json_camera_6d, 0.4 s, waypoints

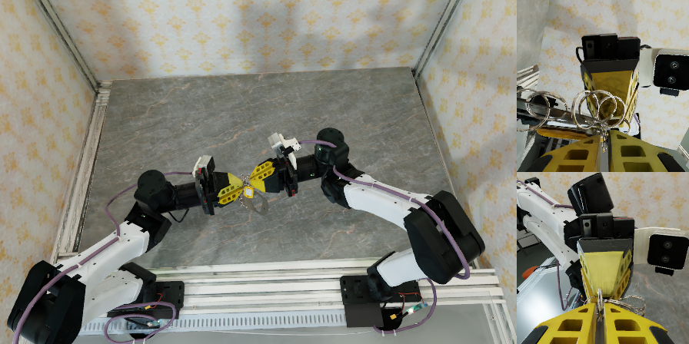R -9 19 808, -97 22 -9, -21 -63 75, 3. L -47 31 811, 98 -19 5, -10 -71 -69, 4. Camera 975, -2 -48 -88
{"right": {"position": [-0.009, 0.019, 0.808], "rotation": [-0.113, -0.748, -0.654, -0.210, -0.626, 0.751], "gripper": 0.003}, "left": {"position": [-0.047, 0.031, 0.811], "rotation": [-0.173, -0.675, 0.717, -0.102, -0.712, -0.695], "gripper": 0.004}}

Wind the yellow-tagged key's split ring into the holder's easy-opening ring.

{"right": {"position": [-0.010, 0.018, 0.809], "rotation": [-0.078, -0.769, -0.634, -0.118, -0.625, 0.772], "gripper": 0.000}, "left": {"position": [-0.049, 0.036, 0.824], "rotation": [-0.263, -0.599, 0.756, 0.013, -0.786, -0.618], "gripper": 0.001}}
